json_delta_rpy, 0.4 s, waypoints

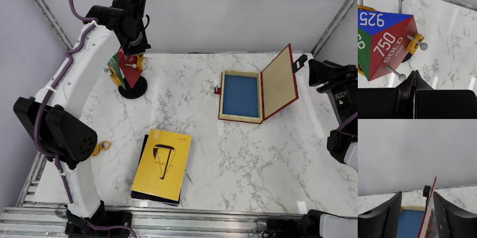R 417 -328 283, 96 13 27, 21 -93 -29, 47. L 507 208 246, 69 19 -70, 28 -96 1, 0. Camera -3 24 704, 48 7 -87, 5 -100 -5

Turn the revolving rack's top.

{"right": {"rotation": {"roll": -0.1, "pitch": 0.1, "yaw": 0.0}, "grip": 0.52}, "left": {"position": {"x": 2.2, "y": 4.3, "z": -4.5}, "rotation": {"roll": 0.4, "pitch": 0.3, "yaw": 1.1}}}
